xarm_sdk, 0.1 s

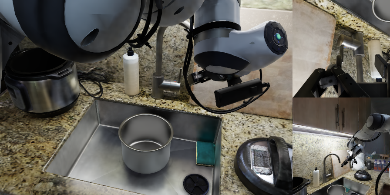R 664 -233 346, 53 47 -71, -68 73 -3, 59. Camera -55 -287 787, 77 25 -59, 31 -95 0
arm.set_servo_cartesian([663.5, -233.0, 346.2, -178.0, 45.0, -135.5])
arm.set_gripper_position(569)

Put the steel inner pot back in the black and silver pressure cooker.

arm.set_servo_cartesian([623.7, -190.5, 324.0, -170.2, 29.3, -124.4])
arm.set_gripper_position(571)
